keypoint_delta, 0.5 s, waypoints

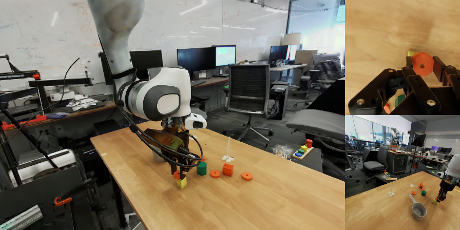R -4 371 484, -3 100 0, -76 -2 65, 36. Camera 429, -2 32 95, 100 6 0

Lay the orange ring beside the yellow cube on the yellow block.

R505506506478499522533502476
